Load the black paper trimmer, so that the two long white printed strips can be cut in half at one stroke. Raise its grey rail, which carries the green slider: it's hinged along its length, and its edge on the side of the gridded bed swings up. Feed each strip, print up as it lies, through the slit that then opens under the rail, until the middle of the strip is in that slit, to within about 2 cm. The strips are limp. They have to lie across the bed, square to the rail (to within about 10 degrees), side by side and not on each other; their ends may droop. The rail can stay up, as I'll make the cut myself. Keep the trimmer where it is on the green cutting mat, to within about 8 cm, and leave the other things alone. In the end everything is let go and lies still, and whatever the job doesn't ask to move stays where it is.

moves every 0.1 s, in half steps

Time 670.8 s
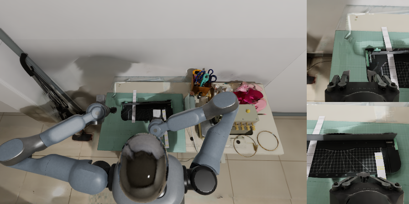C563 R497775356501585552600499500000e579677332 L423758367502590545600499497043e350676280

R498498502
hold
hold
hold
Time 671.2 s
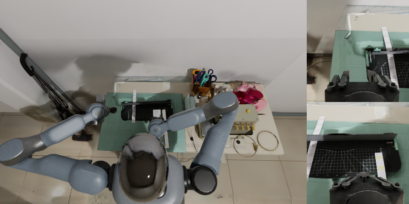C563 R497775357501585552600499500000e579677332 L423758367502590545600499497043e350676280

hold
hold
hold
hold
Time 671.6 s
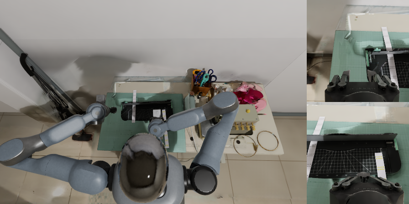C563 R497775357501585552600499500000e579677332 L423758367502590545600499497043e350676280

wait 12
R510502498500498500540
R522506496502498500540
R539512489502496498536e520466486
R544514486500496498517e523460481
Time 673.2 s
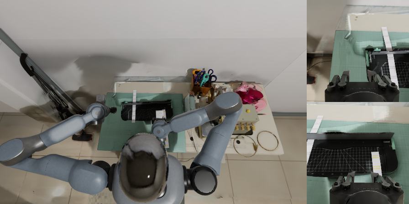C563 R502776356499585553600500502040e583675330 L423758367502590545600499497043e350676280

R551512488500496498505
R544516488
R528512489
R519514492500498500500e503486495
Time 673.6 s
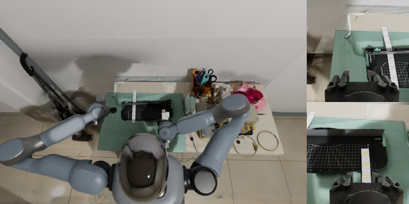C563 R509779355498585553600500503043e589672326 L423758367502590545600499497043e350676280

R518520497e501488496
R518516497
R508514499
R502516500
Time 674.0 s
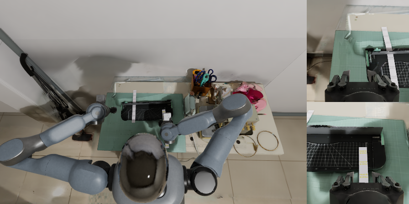C563 R511781355498584554600500504043e589671326 L423758367502590545600499497043e350676280

R504520499
R502516500
R502510500
R502510498
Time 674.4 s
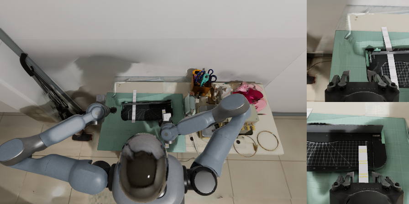C563 R511784355498584554600500504043e588673326 L423758367502590545600499497043e350676280

R502512498
R502514498
R502514500
R502510500500498498460
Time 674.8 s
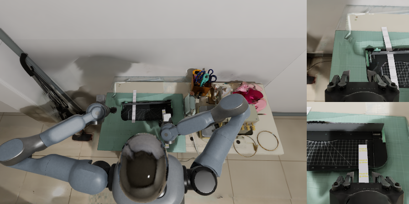C563 R511786356498584554600500504038e588674327 L423758367502590545600499497043e350676280

R502504498500498498460e493494503
R502502498500500498469
R502502498500500500479
R504502497500500500479
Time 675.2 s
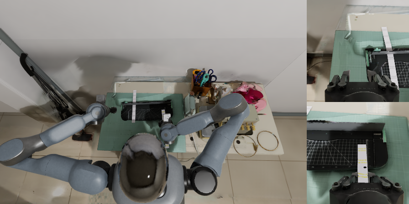C563 R511786356498584554600500504022e587673327 L423758367502590545600499497043e350676280

R504502497500500498479
hold
hold
hold
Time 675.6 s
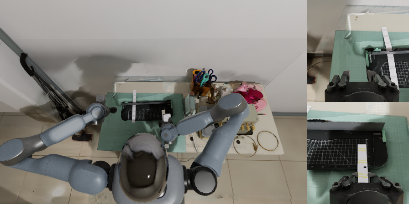C563 R511786355499584554600499504022e587673327 L423758367502590545600499497043e350676280

hold
R496494499498500500490
R492488500496500501490
R476484501494500501490
R464484505
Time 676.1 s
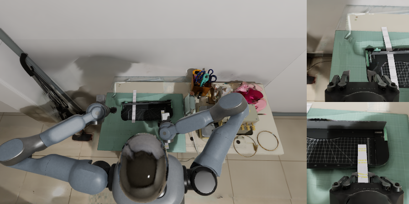C563 R509785354499586550600499504022e585672328 L423758367502590545600499497043e350676280

R449488508498500500490
R442492503
R432496505498500500490
R431498503496500501490
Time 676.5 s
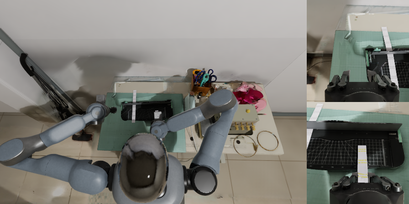C563 R497783354499588548600498504022e575674334 L423758367502590545600499497043e350676280

R430498505
R432498505498502500490e437510524
R431500501
R434496506498500502490
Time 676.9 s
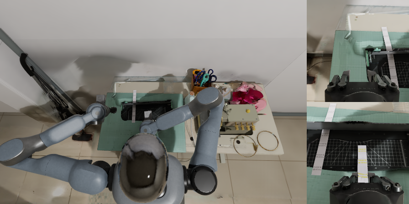C563 R484783354500588547600499504022e562676339 L423758367502590545600499497043e350676280

R458500504
R466498504
R465500500498502500490
R464498501e479528506
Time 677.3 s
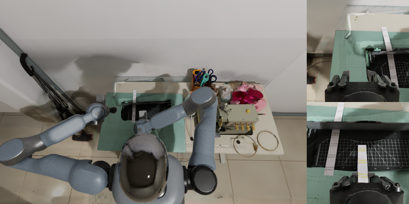C563 R477783354500589546600499503022e556678341 L423758367502590545600499497043e350676280

R472498503e487528505
R480500500
R482498501
R484498501498500500490
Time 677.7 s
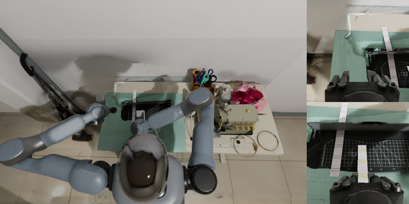C563 R473783354500589545600499503022e554681341 L423758367502590545600499497043e350676280

R484500499
R486498503
R486500501
R486498501
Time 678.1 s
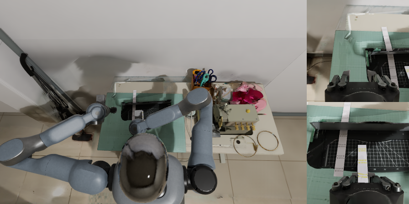C563 R471783354500589545600499503022e552682341 L423758367502590545600499497043e350676280

R488498500e496516501
R492498501e500516500
R494500499
hold
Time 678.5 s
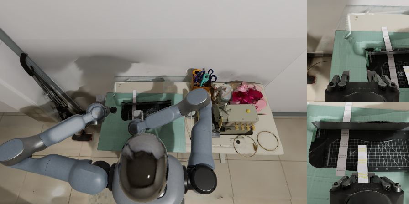C563 R470783354500590545600499503022e551684342 L423758367502590545600499497043e350676280

hold
hold
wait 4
R500502512498500500490
R500502522496500499490
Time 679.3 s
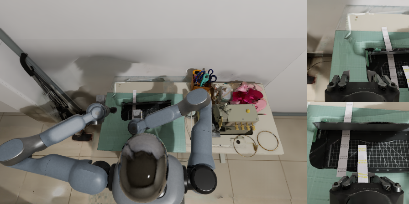C563 R469783355500590544600499503022e552684342 L423758367502590545600499497043e350676280

R500502535496500501490
R498502541496500501490
R500502543
R498500543e510516498
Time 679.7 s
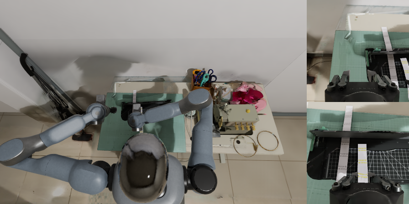C563 R469784363499591542600499504022e553684341 L423758367502590545600499497043e350676280

R500500541498502500490e512518498
R501502538
R501500538
R501500536
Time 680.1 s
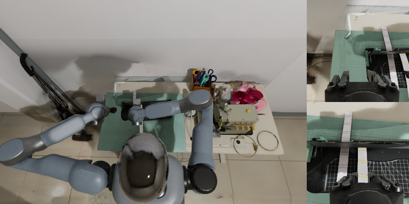C563 R469784371500591541600499504022e554686341 L423758367502590545600499497043e350676280

R500500533
R499500529
R499498516500500502522e506510499
R499498506500500502522e506510499
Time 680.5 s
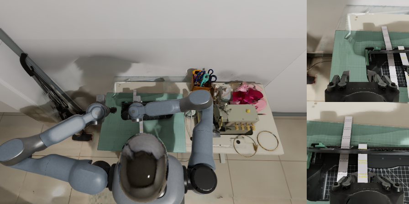C563 R468784375500591541600499504024e554687341 L423758367502590545600499497043e350676280

R502500500498500500519
R502500498498500500506
hold
hold
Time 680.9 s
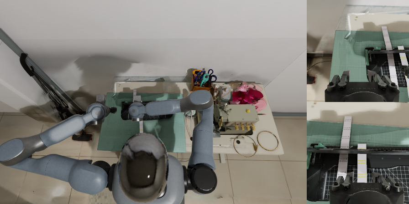C563 R469784375499592540600499503043e555687341 L423758367502590545600499497043e350676280

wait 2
R501496484
R500492465
R499490443504500499500
R501490433
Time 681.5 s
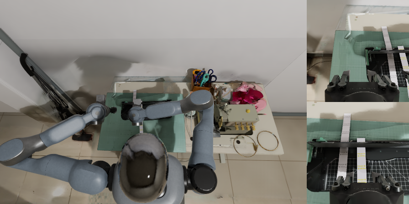C563 R469782367500591542600500502043e555687341 L423758367502590545600499497043e350676280

R499496443
R501500451504496499500
R503500451506498499500
R502504445504498499500e478482504
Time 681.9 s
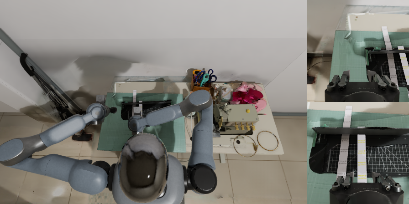C563 R469782357499590544600500502043e554687341 L423758367502590545600499497043e350676280

R500502459e478478504
R502500477
R501500482502498498500
R503502481504500497500
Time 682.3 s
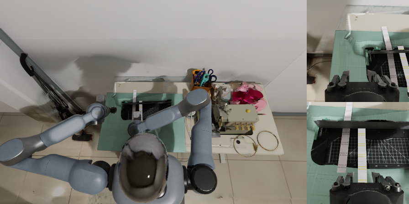C563 R469782352499589545600499503043e551684342 L423758367502590545600499497043e350676280

R502502479
R503502483
R502502487e490486502
R502502489502498500500e490484502
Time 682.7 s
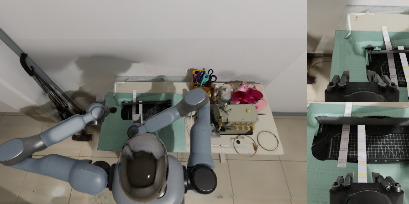C563 R469782349500589546600499502043e549683342 L423758367502590545600499497043e350676280

R500500492
R502500487
R500500490
R501500494
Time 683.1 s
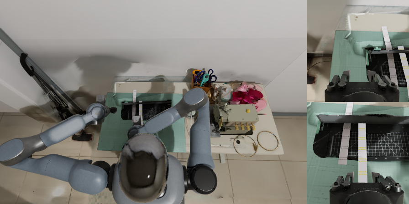C563 R469782347499588547600499503043e548682342 L423758367502590545600499497043e350676280

R502500500
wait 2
R502506500
R502510500
R500512500
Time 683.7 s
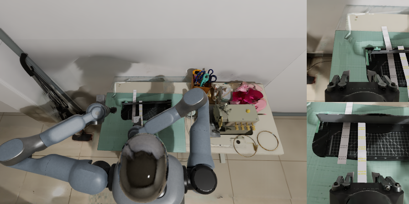C563 R470783347499588547600499503043e548683342 L423758367502590545600499497043e350676280

R498512500
R498512500
R498512500500498502500
R500514500
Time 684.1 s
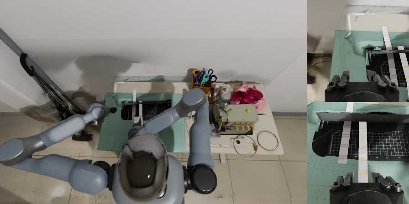C563 R469785347498588547600499504043e547684342 L423758367502590545600499497043e350676280

R502510498
R500508498
R498508500
R500510500
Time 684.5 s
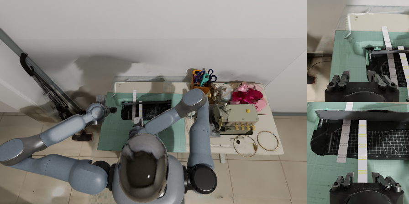C563 R469786347498588547600499504043e547684342 L423758367502590545600499497043e350676280

R500508500
R500508498
R498508500
R498510500
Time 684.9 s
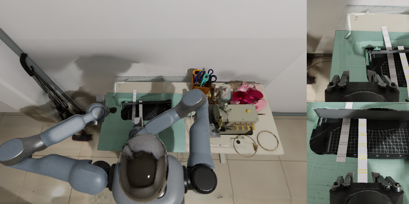C563 R470788347498588547600499504043e547685342 L423758367502590545600499497043e350676280

R498510500
R500500500
R500500500
hold
hold
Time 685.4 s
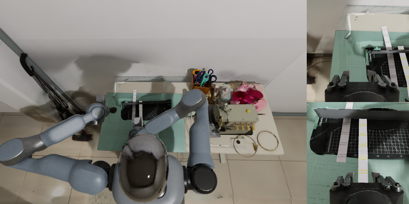C563 R469788347498588548600500504043e547685342 L423758367502590545600499497043e350676280

R500502500500500500460
R500502500500500500460
R502502500500500500469
R500500500500500500479
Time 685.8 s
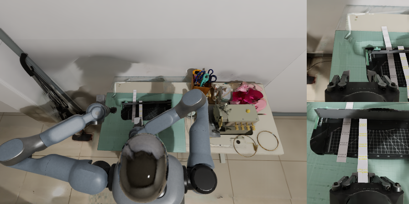C563 R469788347498588547600500504022e547685342 L423758367502590545600499497043e350676280

R500500500500500500479
R500500500500500500479
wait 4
R500494502
R501486504498500500490
R499480516496500501490
R495478525
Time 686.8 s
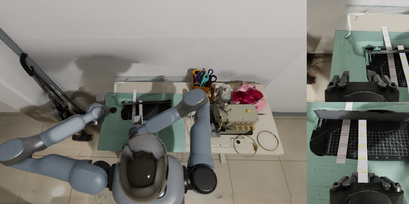C563 R470786348499589545600499505022e549684342 L423758367502590545600499497043e350676280

R496482542500502500490
R495488548
R495492558
R495496560498502502490
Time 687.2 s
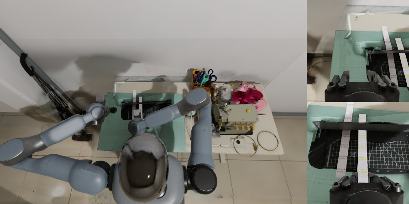C563 R469785357499590544600499505022e551683342 L423758367502590545600499497043e350676280

R497496560e518514497
R498496553e512518498
R498500533
R495498529
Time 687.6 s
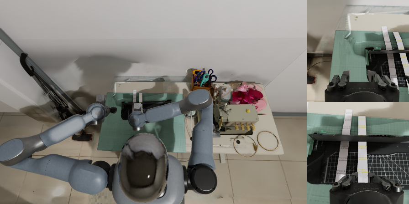C563 R469784366499590544600499504022e554685341 L423758367502590545600499497043e350676280

R495498527
R496498523
R497498517
R496498513e504514499
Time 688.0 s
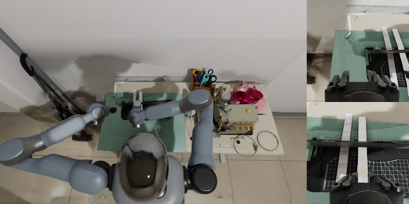C563 R469784371499590544600499504022e554685341 L423758367502590545600499497043e350676280

R498498513e504514499
R500498510
R498498513
R496498513500502500490
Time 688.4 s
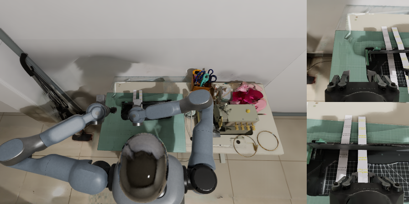C563 R469784372499590544600499504022e554686341 L423758367502590545600499497043e350676280

R496498511
R495498505500500500522
R496498501500500500522
R498498498500500500519
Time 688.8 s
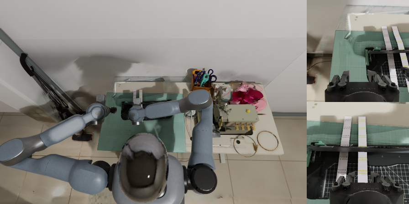C563 R469784374500590544600499503040e554686341 L423758367502590545600499497043e350676280

R498498498500500502506
hold
hold
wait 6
R505482493
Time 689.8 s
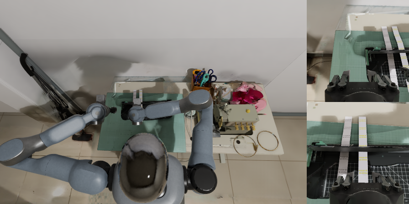C563 R469784373499590544600500503043e555686341 L423758367502590545600499497043e350676280

R510462486
R529444480
R548438475
R559448477
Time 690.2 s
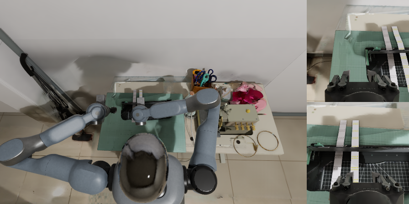C563 R476774369499590544600500502043e562680339 L423758367502590545600499497043e350676280

R557458481
R561462480
R538474487
R537476489
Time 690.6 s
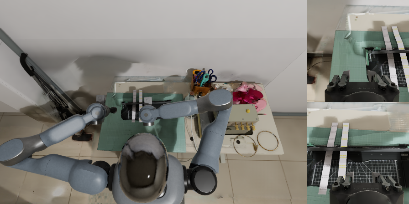C563 R486767366499590544600500503043e574675335 L423758367502590545600499497043e350676280

R546474487
R549470489e544462473
R537476489e530462478
R524486496
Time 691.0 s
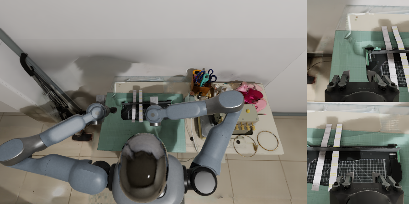C563 R494762364499590544600500503043e581670330 L423758367502590545600499497043e350676280

R521492494
R521492492
R519490494
R515492495
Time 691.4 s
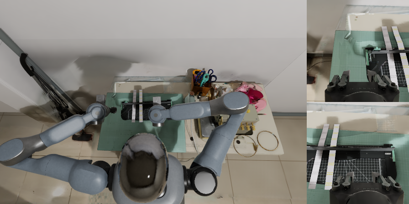C563 R497761363499590544600500503043e585669328 L423758367502590545600499497043e350676280

R514492497
R512494498
R512494498e505482493
R510494498e505482493
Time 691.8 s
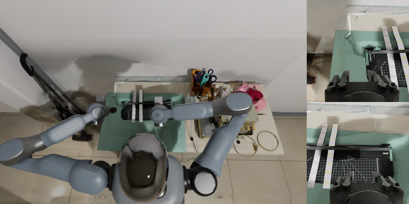C563 R499759362499590544600500503043e587667326 L423758367502590545600499497043e350676280

R512494500
R510496498
R506498497
hold
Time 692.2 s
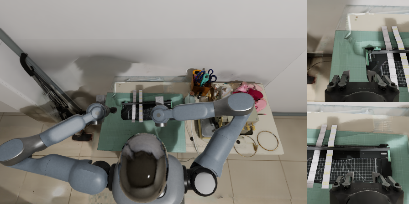C563 R500759362499590544600500503043e588666325 L423758367502590545600499497043e350676280

hold
hold
hold
hold
